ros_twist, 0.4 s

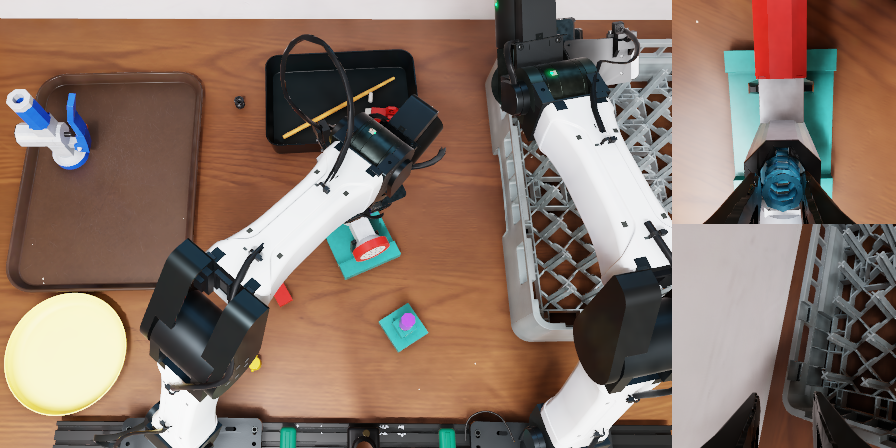R 504 -266 261, 62 -57 -53, -73 -19 -65, 24. L 343 16 130, 23 10 -97, 41 -91 0, 18. Camera 29 38 898, 34 1 -94, 1 -100 0

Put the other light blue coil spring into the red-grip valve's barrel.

right_twist: {linear: {x: 0.000, y: 0.000, z: 0.000}, angular: {x: 0.00, y: 0.00, z: 0.00}}
right_gripper: {position: 0.024}
left_twist: {linear: {x: 0.004, y: -0.002, z: 0.000}, angular: {x: 0.01, y: 0.00, z: 0.00}}
left_gripper: {position: 0.033}
